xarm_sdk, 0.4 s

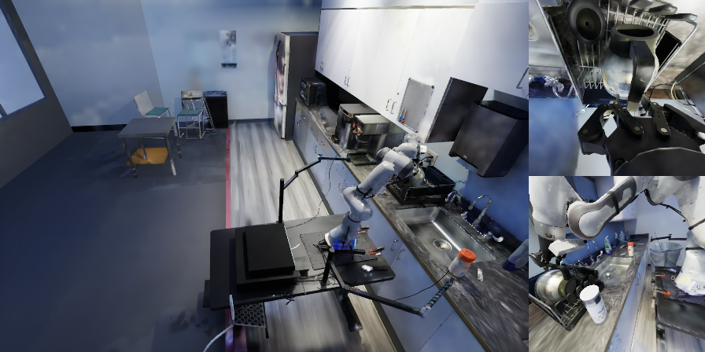R 716 362 264, 55 10 -83, -7 99 8, 52. Camera -796 -1037 1280, 16 81 -56, 98 -19 0
arm.set_servo_cartesian([715.8, 362.3, 264.5, 174.5, 33.8, -179.3])
arm.set_gripper_position(506)

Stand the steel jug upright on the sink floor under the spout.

arm.set_servo_cartesian([719.6, 365.7, 264.1, 173.9, 34.4, -179.9])
arm.set_gripper_position(510)
